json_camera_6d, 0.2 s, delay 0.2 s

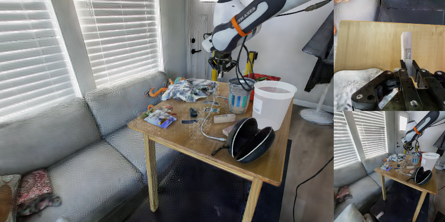R 274 -187 873, 18 61 77, 87 27 -42, 15. Camera 345, -6 -88 -47
{"arm": {"position": [0.274, -0.187, 0.873], "rotation": [0.467, -0.744, 0.477, 0.866, 0.274, -0.419], "gripper": 0.015}}

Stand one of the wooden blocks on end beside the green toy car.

{"arm": {"position": [0.219, -0.199, 0.785], "rotation": [0.865, -0.283, 0.414, 0.484, 0.689, -0.540], "gripper": 0.000}}
